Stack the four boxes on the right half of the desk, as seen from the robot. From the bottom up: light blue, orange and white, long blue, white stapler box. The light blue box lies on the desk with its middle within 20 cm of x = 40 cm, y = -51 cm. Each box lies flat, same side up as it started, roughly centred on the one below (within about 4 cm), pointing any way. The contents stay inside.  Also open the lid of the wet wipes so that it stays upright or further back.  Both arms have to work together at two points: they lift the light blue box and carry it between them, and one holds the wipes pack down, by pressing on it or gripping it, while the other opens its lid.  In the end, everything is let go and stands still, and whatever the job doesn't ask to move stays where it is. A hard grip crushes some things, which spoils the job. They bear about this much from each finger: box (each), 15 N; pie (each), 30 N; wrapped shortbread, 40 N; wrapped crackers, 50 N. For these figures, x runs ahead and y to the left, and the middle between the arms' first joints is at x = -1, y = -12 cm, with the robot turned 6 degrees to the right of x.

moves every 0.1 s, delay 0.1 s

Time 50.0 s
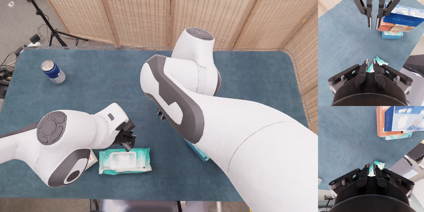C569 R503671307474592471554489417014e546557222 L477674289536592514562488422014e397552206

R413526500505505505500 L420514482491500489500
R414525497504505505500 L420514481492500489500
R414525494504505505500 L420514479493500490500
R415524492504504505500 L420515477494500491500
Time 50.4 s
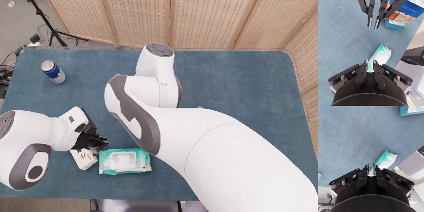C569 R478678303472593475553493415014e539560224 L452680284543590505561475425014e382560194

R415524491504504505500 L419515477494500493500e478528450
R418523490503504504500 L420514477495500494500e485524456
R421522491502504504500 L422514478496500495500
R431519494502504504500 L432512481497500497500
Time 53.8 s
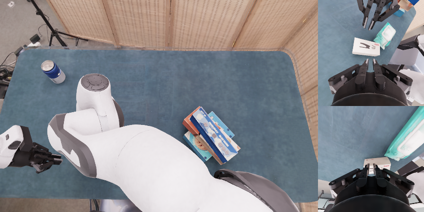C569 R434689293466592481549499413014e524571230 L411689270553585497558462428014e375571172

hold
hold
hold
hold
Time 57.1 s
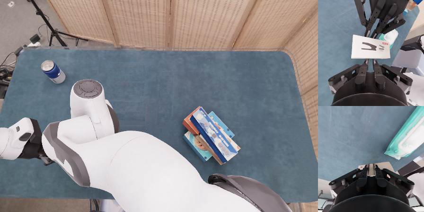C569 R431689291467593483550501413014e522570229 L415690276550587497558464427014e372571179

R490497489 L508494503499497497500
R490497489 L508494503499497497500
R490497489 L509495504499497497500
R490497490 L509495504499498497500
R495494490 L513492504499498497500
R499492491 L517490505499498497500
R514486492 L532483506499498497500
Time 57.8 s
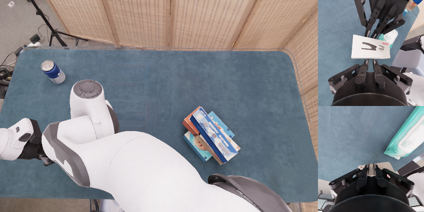C569 R432690290467593482550501413014e522570228 L415689276550587496558464427014e373570179

R528480494 L546478508499497496500
R545475496 L564474509499497496500
R557471497498499502500 L575473510500498496500
R564471498499499503500 L583474511500498496500
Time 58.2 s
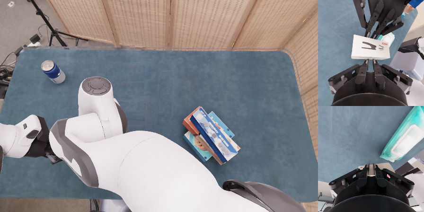C569 R441686291469593482549499413014e527566226 L425684277549587496558463427014e374569180

R568472498499499504500 L586475511500498496500
R568473498499499504500 L587476512500498496500
R567474498499499504500 L586476512500498496500
R565474498499499504500 L584477511499497496500
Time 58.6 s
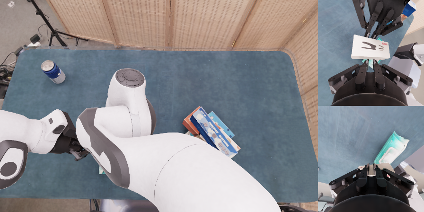C569 R464680293469593482549499413014e536558220 L447678279550587496557463427014e375567187

R564474498499499504500 L583477511499497497500
R562474499499499504500 L582479511499497498500
R562474500500499504500 L581479512
R561474501500499505500 L580480514
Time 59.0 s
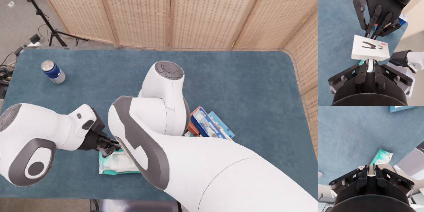C569 R487674294470593481548498412014e544553212 L470671280552585496557462427014e377565198

R560474501500499505500 L579479516
R560474502500499505500 L578479518
R560474502500499505500 L578478519500498500500e557475545
R561475503500498504500 L579478520e562476541
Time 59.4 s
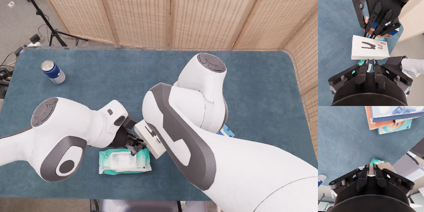C569 R509668296469593482547499412014e549549206 L492666280553585494556460427014e385560212

R562476503500498503500 L579478521
R562478503500497503500 L580479522502497501500
R562480504500497503500 L580481523502497501500
R560484505499497503500 L578485524502497501500
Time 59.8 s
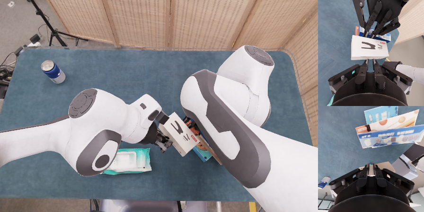C569 R531662297468593483546499411014e553548202 L514660281553585493555459427014e400556222

R557488507499497503500 L575488525502496501500
R549493508499496502500 L568492524503496500500
R542498508499496502500 L562495524503496500500
R530504507498496503500 L550497523503496499500e553498510
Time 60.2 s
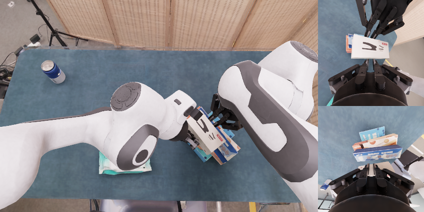C569 R551659297468593484545500411014e557548201 L534659282551585491555460427014e417553230

R522508506498496503500 L541498523503495499500e543500509
R512514505497496503500 L530500523504495498500
R505518503497496503500 L523502523504495497500
R499521503497496503500 L517504522503495497500
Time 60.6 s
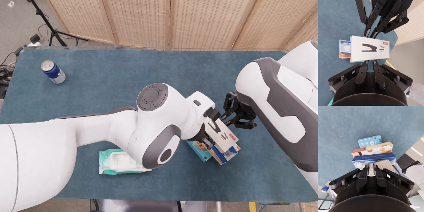C569 R560661298468593484545501411014e559548203 L544663283550586491555461426014e428554234

R496523502498496503500 L513505521503495496500
R495521502498496503500 L512502521503495496500
R494518502499496503500 L512501520503495495500
R493514500499497503500 L511499519502496495500
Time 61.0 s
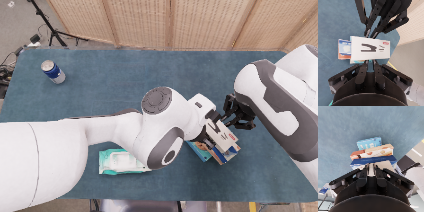C569 R561666299468593483546500411014e559549206 L545667284549587492556462426014e431555235

R492511500498497503500 L511498517502496495500
R491510499498497503500 L511497516502496496500
R491509499498497503500 L511496515501497496500
R490508499498497503500 L511495515501497496500e499506511
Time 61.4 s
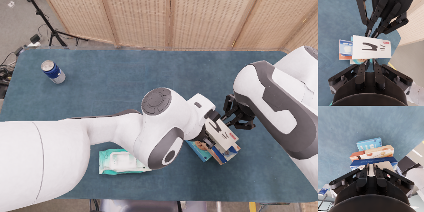C569 R562667299468593483546500411014e559550207 L545668285549587493557462427014e432555236

R490508499498497503500 L510495515501497496500
R490508499498497503500 L510495515501497496500
R490508499498497503500 L510495515501497496500
R490508499498497503500 L510495515501497496500
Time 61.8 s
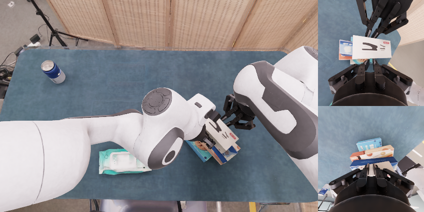C569 R562667299468593483546500411014e559550208 L545668285549587494557463427014e431555236

R490508499498497503500 L510495515501497496500
R492507501498497503500 L508494512501497496500
R495506503498497503500 L506494510501497496500
R500502509498497503500 L500493504501497496500
R506498514498497503500 L494491498501497496500
R511487519498497503500 L489481494501497496500
R516476523499497503500 L486474491501497497500
R514466522500498502500 L481466495501498498500
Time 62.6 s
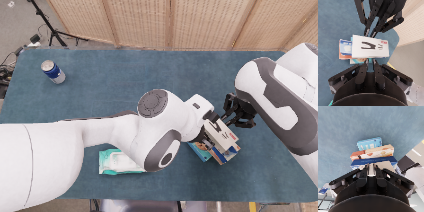C569 R562665300467593482546499411014e560550208 L544665283551586494556462426014e428554234

R510461520501499501500 L478463498502499499500
R492466515502502499500 L463469506504502501500
R476471511502505497500 L451476511506506501500
R454480504503508494500 L434486516510510501500
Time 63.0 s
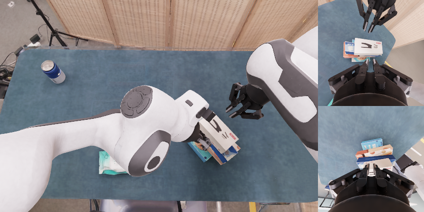C569 R563655305466593483545500411014e560550207 L538654283553585497555463425014e418552227

R437487500504510493500 L423490517511514499500
R427498493505511491500 L417496512512517496500
R424507487505512491500 L416500507512518494500
R427518481505512491500 L420509498511518492500e423529471
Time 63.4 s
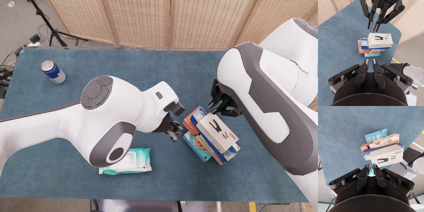C569 R544651305470595488536500407014e555548201 L515652291550586503547476415014e404553220

R430527478505512491500 L424517491511518492500e429531468
R435535476505512491500 L430526485511517492500
R437540475504511492500 L433533483510516492500
R438542473504510492500 L437536480509515492500
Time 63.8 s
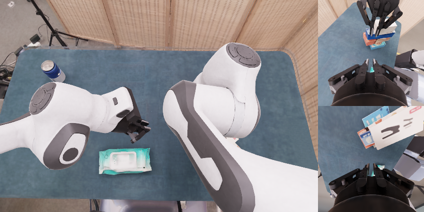C569 R521659299478597494524499403014e551546196 L491659292554584505532484407014e385560212

R438542472503510493500 L440536479509514491500
R437542471503509494500 L442535475509513491500
R436542471503509494500 L443534473508512490500
R436543471502508495500 L445533469507512491500
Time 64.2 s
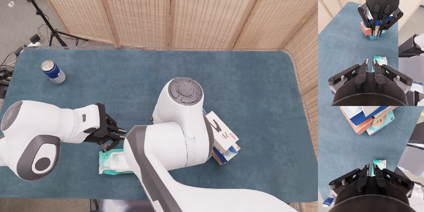C569 R501671288485599497515499401014e546547196 L471671287559581505519491402014e373569202

R435543470502508496500 L446532467507511491500
R438540471501507497500 L451530467506510491500
R441538473501506498500 L455528467506508492500
R450533478501504499500 L463523471505506493500
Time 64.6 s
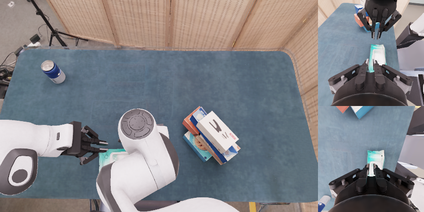C569 R482682276491600499507500400014e541548200 L453681279563577503510496401014e366577187

R457529483501503499500 L470519474504505494500
R468522491 L480513480503504495500
R475516498 L487509486502504497500
R482510505 L494505491501503497500
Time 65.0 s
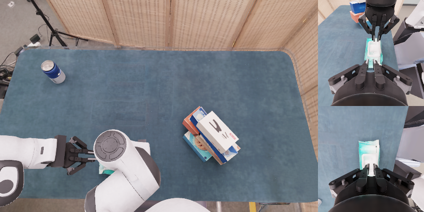C569 R472689267494600499505500400014e536551204 L443687272566575504506499400014e365581176

R487506509 L498503495500503498500
R489504511 L500502496
R490503511 L500502497
R490503511 L500502498
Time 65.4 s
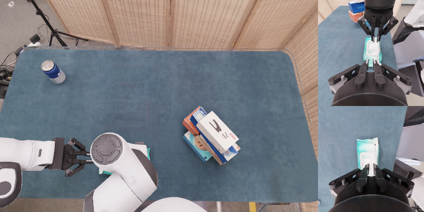C569 R470690267494600499504500400014e535551205 L442688271567574503505500400014e365582175

R490504511 L500502498
R492504509 L499502499
R494504507
R498503504
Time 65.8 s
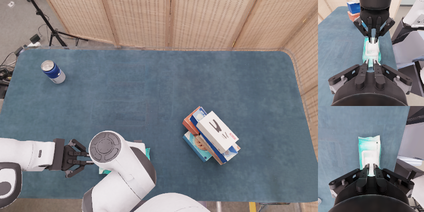C569 R468691269493600500504500400014e535552207 L442688270568574502504500400014e365582174

R500501502
R502499501
R502498500
R502498500
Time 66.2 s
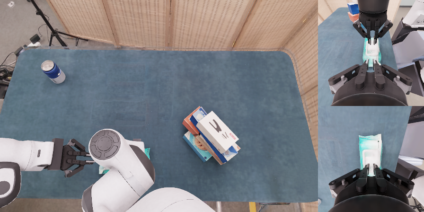C569 R468692269492600500504500400014e534553209 L442688271568573502504500400014e364583174

R502498499
R502498499
R502498499
R502498499
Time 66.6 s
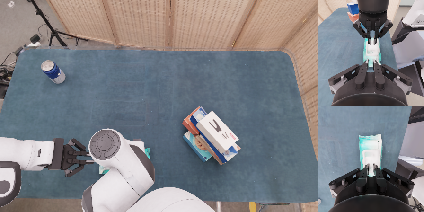C569 R468692270492600500504500400014e534553209 L442688271568573502503500400014e364583174

R502498499
R502498499
R501498499
R501499499
R502499498
R502500498
R502500498
R501500498
hold
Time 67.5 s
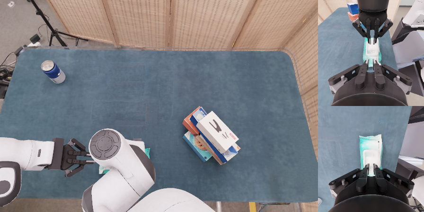C569 R468691270492600500504500400014e534553208 L442688271568573502503500400014e364583174

hold
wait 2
R500502499499501500540 L501503499500499500486
R500503499499501500540 L503505500500499500486
R500508500499501500540 L507511500500499500489
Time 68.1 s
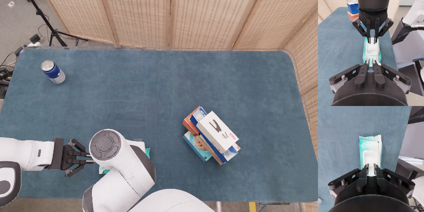C569 R468691269492600500504500400021e535552208 L442688270568573502503499400006e364583175

R500513500499501500540 L511517502
R500518501500501501540 L515523503
R499523502500501501540 L517527504
R499526503500502501534 L514528503
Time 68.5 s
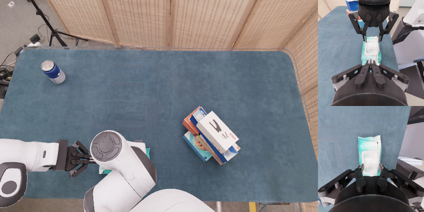C569 R469693269493600500504500400055e534553209 L445693270569573501504498400001e362584180

R498527504499502501526 L511527503e490507535
R497526504499502501518 L503524502e492509524
R496524504500501501509 L497521502
R495521504 L494517501
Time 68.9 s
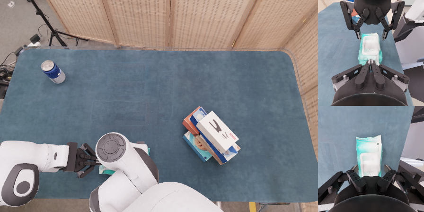C569 R470698268492600499504500400085e533555212 L447702269568573500502498400001e360585190

R494520504 L493514501
R494516504 L493513501
R493514504 L494511501
R493511504 L497508501
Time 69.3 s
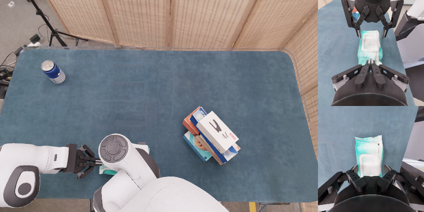C569 R470702269492600499504500400085e532556215 L445705269568574501504498400001e359586191

R493509504 L499506502
R493508504 L500505502503501499499
R493508504 L501504502503501499499
R494507504 L501503502503501499499
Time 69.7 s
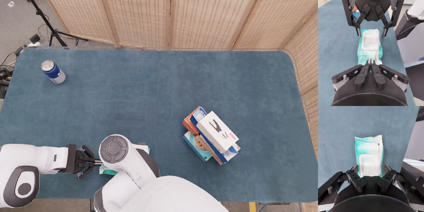C569 R470702269492600500503500400085e532557215 L444706268567574501504498400001e359587191

R495506504 L501503502
R496503503 L501503502
R498501502 L501502502
L502502502
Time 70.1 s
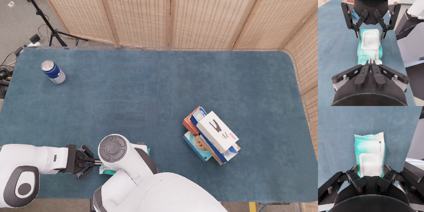C569 R469704269492600500503500400085e530558217 L444706268567574501504498400001e359587191

L502502502
R501498499 L502502502
R501498499 L502502502
R501498499 L501502502
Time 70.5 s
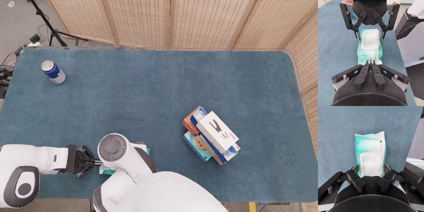C569 R468705270492600500503500400085e530558217 L444706268567574501504498400001e359587191

R501498499 L501502502
R501498499 L501502502
R501498499 L501502502
R501498499 L501502502
R501498499 L501502502
R501498499 L501502502
R501499499 L501502502
R501499499 L501502502
R501499499 L501502502
R502499499 L501502502
R502500498 L501502502
R502500498 L501502502
R502500498499500499465 L501502502
R502500498499500499465 L500503502
R501500499499500499468 L499505501
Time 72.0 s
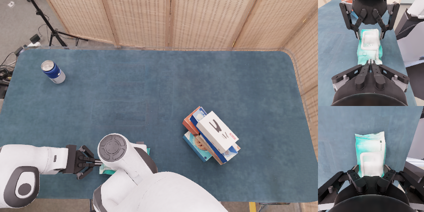C569 R468704270492600500503500400078e530558217 L444706268567574502504499400001e359587191

R501500499500500500477 L497507500
R501500499496500499486 L496508499
R501500499492500499487 L496509499
R501498499486500499487 L495508499
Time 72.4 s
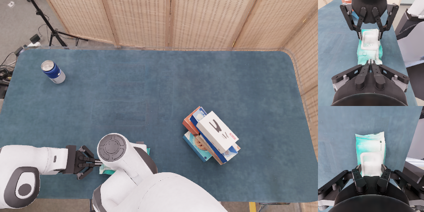C569 R468704270492600499503500400064e531558217 L444707268568573502504499400001e358587191

R501497499480500499490 L495508499e496509497
R500497501477499500490 L495508499e496509497
R498498502476498501490 L495507500
R494499504475498503490 L497505501
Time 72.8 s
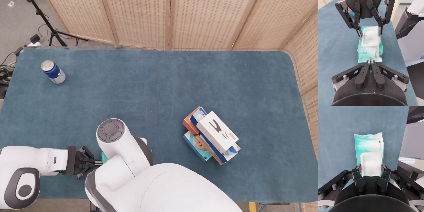C569 R471701269496599484500484401064e532559219 L444708268568574502503500400001e358588190

R490499506475499504490 L501501502
R487499508475500504490 L504498503
R485499509475500504490 L505497502
R484499509474500505490 L504497502
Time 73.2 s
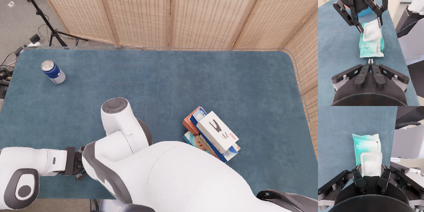C569 R473700268498593462500462407064e534563225 L443709268568574503504500400001e358589190

R484499510474500505490 L502498501
R484500509478501506490 Le498506494
R484501509482501506490 Le498506494
R484503508488501506490
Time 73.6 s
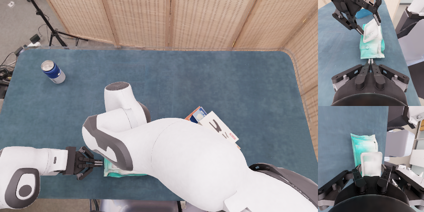C569 R473698269499582443499443418064e534569233 L444709268568573502503500400001e357591190

R483503508493501506490 L499498500
R483504507495501506490 L499498499
R484503506496502506490 L499498499
R485503505497502506490 L499498499
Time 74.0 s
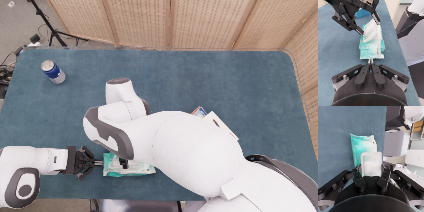C569 R472698269499579439500439421064e533573237 L443709268568573502503500400001e356592189

R486503505497502506490
R488503505497501505490 L501498499
R491502504498501504490 L502499499
R492502503499501503490 L503499498
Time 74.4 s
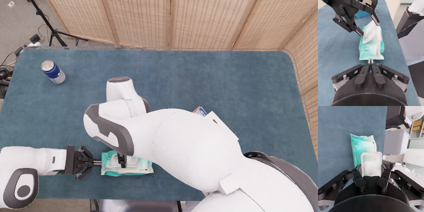C569 R470699270496578437500437422064e534574238 L442709268568573503504500400001e356592188

R493502502 L504500498
R494502502 L504500498
R494502501 L504500498
R494502501501500502522 L503500498
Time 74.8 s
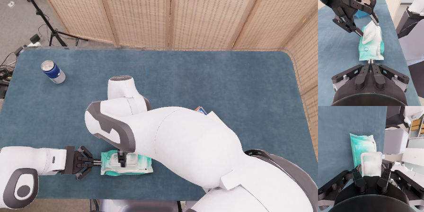C569 R470698271495577436501436423064e534575239 L442709269568573503504501400001e356592188

R494502501501500502522 L503500498
R494502501501500502521 L503500498
R498504501502500500513
R503504500502500499505
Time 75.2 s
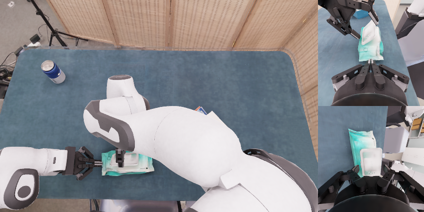C569 R468698271493577436502436423083e534576239 L444708268569573502503500400001e356592188

R505503499 L496502502
R506501499 L495502503
R506500499 L495502503
R506499498 L495502503
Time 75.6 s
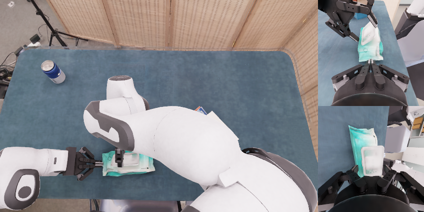C569 R467699271492577436502436423085e534576240 L444708267569573502503500400001e356592188

R506499498 L495502503
R506499498 L496502502
R505498499 L497502502
R504498499505499499500
R503498499509499499500
